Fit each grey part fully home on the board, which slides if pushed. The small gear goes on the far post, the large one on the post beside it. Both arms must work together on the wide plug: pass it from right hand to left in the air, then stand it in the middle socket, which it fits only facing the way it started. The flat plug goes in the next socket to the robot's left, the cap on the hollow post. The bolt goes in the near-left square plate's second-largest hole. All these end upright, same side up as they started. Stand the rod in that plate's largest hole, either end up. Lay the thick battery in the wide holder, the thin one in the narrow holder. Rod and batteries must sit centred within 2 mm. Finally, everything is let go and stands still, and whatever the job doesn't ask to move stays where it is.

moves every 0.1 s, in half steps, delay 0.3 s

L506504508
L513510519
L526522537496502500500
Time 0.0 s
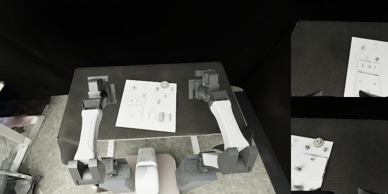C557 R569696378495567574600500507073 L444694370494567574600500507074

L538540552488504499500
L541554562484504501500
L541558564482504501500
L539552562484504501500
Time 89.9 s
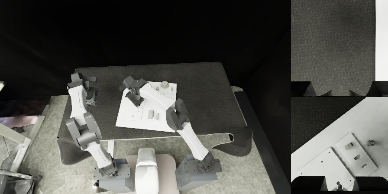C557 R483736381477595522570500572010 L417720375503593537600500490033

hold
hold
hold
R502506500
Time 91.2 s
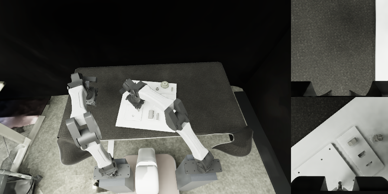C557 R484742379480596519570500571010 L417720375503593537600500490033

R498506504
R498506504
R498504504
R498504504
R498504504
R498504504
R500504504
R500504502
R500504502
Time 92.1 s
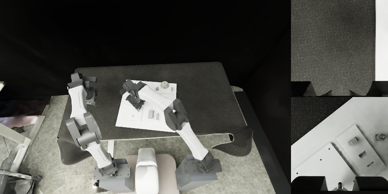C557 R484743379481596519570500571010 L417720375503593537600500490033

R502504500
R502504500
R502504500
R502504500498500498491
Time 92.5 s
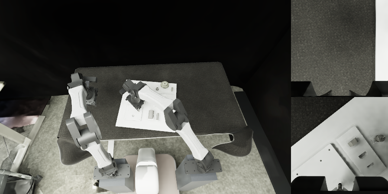C557 R484743379480596519570500571010 L417720375503593537600500490033

R502504500496502496491
R500504502
R498504504
R498504504
R496506506
R498506504
R498498504500500502491
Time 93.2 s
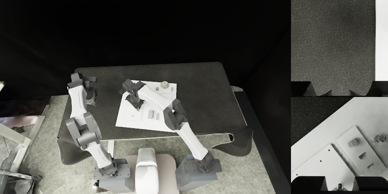C557 R484743379481597518570500571010 L417720375503593537600500490033

R498496504
R498496504504500504491
R498496504
R500496504
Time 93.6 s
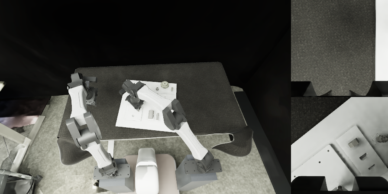C557 R484744379482597517570500571010 L417720375503593537600500490033

R500496504
R498494504
R498494504
R498494504
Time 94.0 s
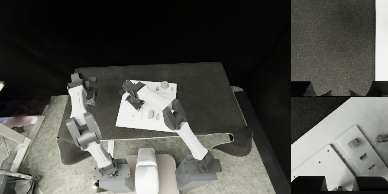C557 R484745379482597518570500571010 L417720375503593537600500490033

R498494504
R498492504
R498494504
R498492504
R498492504
R498492504
R498494504
R512496491498500498491
R521498481496500496491
R529500473494500494491
R531500471492500492491
R527502475494500496491
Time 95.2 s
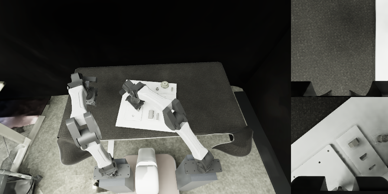C557 R484745379481596518570500571010 L417720375503593537600500490033

R525504477496500498491
R523506479498500500491
R519506483500502500491
R519508485500502500491
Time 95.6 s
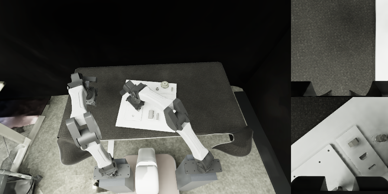C557 R484745379479595521570500571010 L417720375503593537600500490033

R517508487500500500491
R512508491500500500491
R508506494500500500491
R504504498500502500491
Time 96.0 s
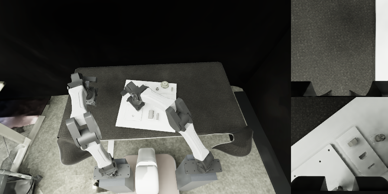C557 R484745379475594525570500571010 L417720375503593537600500490033

R502504502500502500491
R502504502
R502504500
R502504500
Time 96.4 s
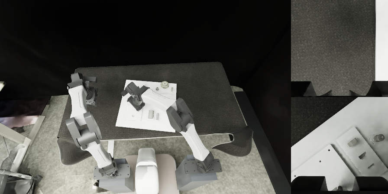C557 R484745379474593526570500571010 L417720375503593537600500490033

R502504500
R502504500
R502504500
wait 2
R502504500
R502504500
R502504500
R502504500
hold
R502500500500500500514
R502496500500500500506
R502496500500500500523
R500490500500500500511
R498482502502500502509
R490482494
R492482494
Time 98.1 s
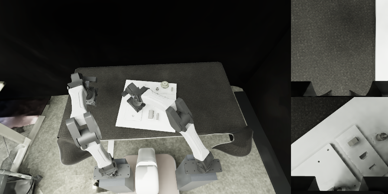C557 R486747380475593527571499571034 L417720375503593537600500490033

R492482496
R492484496
R492484496
R492472500504500504500
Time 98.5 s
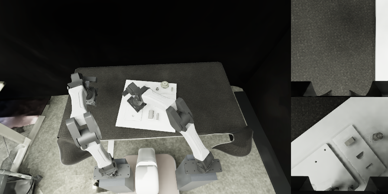C557 R485747380475593526571499571032 L417720375503593537600500490033

R494460504506500506500
R492434508508500510500
R490410510511500513500
R515392519513506515500
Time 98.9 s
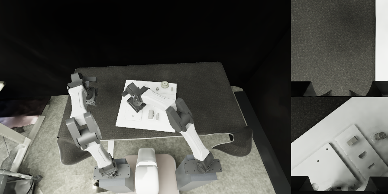C557 R485747379475593525570500571032 L417720375503593537600500490033

R541376530515514515500
R566390535513520513500
R588422538510526506500
R603458535504528502500
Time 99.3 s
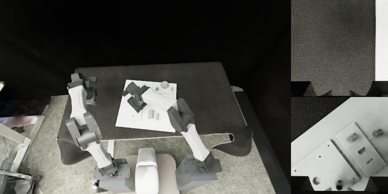C557 R486742377475593525570500571032 L417720375503593537600500490033

R575480521500520498500
R573484521502518498505
R577478526504520500505
R583476526506522500500
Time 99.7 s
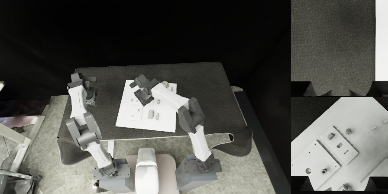C557 R500732382476592530579501561032 L417720375503593537600500490033

R569470529508520502500
R557476529510516502500
R547482526510512502500
R543488522508508500500
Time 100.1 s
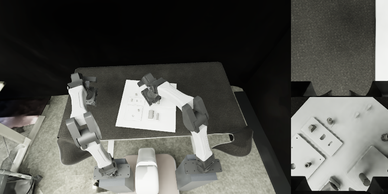C557 R510733384480593529584501554036 L417720375503593537600500490033

R541488520506508500500
R539484522508506500500
R531482519508506500500
R523484517508502500500
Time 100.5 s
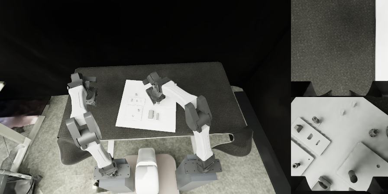C557 R514734386481593530586501551036 L417720375503593537600500490033

R519486517510500502500
R519492519510500500500
R521494517508500500500
R519490517508500500500
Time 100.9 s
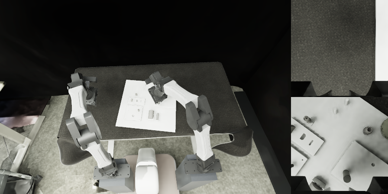C557 R517735387482593531588501548036 L417720375503593537600500490033

R517488515506500500500
R518488511
R516486511
R514486511
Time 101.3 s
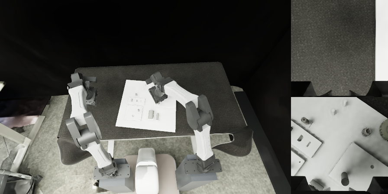C557 R518736388481593532588501548036 L417720375503593537600500490033

R514486511
R512486509
R508488506
R502488504
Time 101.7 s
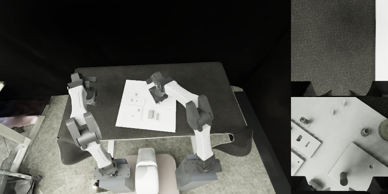C557 R519736389482593532588501548036 L417720375503593537600500490033

R500490502
R500494500
hold
hold
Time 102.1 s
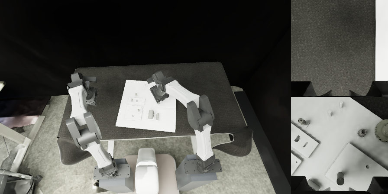C557 R520735390481592534588500548036 L417720375503593537600500490033

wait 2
R500506504
R500512506
R498522510
R497534512
R500536506
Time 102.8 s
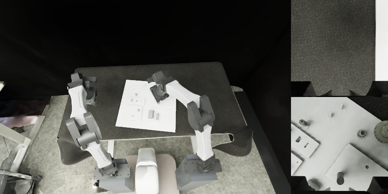C557 R519735390481592535587500548036 L417720375503593537600500490033

R502546504494502496500
R502554502492502496500
R502556502490502494500
R504558500488502493500
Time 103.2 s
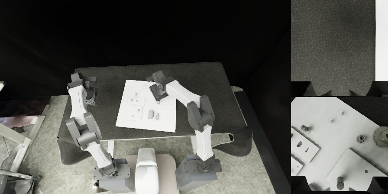C557 R518734392479590538588500548036 L417720375503593537600500490033

R502558500488502493500
R500556502490502496500
R500552504492502496500
R500552502492502496500
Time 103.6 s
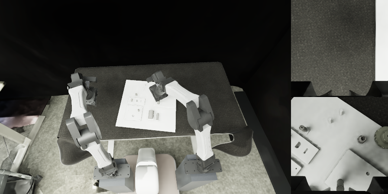C557 R518736393479590538588500548036 L417720375503593537600500490033

R502552500490502496500
R504552496488502493500
R504550494488502493500
R504546496490502496500
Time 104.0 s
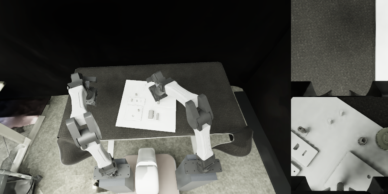C557 R517738394478590539588500548036 L417720375503593537600500490033

R504542496490502496500
R504540496490502496500
R504536496492502496500
R502520498
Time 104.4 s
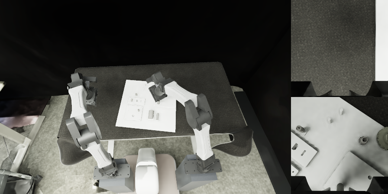C557 R517740394479590538588500548036 L417720375503593537600500490033

hold
hold
hold
R500498502500500500464
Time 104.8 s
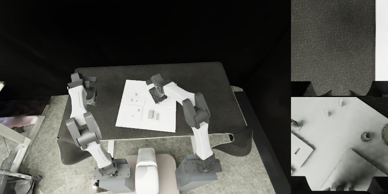C557 R518744393481592534588500548036 L417720375503593537600500490033

R500498502500500500464
R498498502500500500479
R498498502500500500487
R498498502500500500487
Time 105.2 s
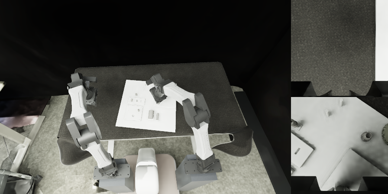C557 R518744393481592534588500548018 L417720375503593537600500490033

R498498502500500500487
R498486502502500502490
R498474504506500502490
R496458506508500504490
R496444508512500507490
R490420506510496506490
R484400501510494504490
R455386488510486504490
R429386473508480504490
